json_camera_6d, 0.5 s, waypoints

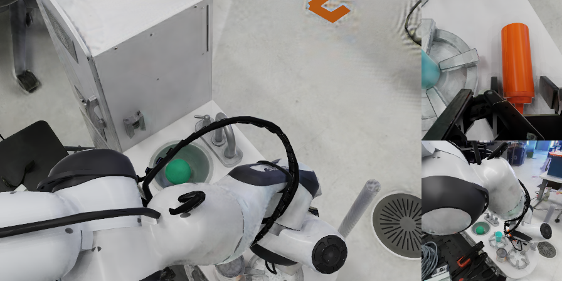R 159 175 1184, -13 -6 99, 98 -19 11, 54. Camera 1124, 0 -51 -86
{"arm": {"position": [0.159, 0.175, 1.184], "rotation": [-0.180, -0.980, -0.083, 0.976, -0.188, 0.112], "gripper": 0.054}}

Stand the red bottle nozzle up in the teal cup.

{"arm": {"position": [0.159, 0.175, 1.184], "rotation": [-0.180, -0.980, -0.082, 0.976, -0.189, 0.112], "gripper": 0.010}}
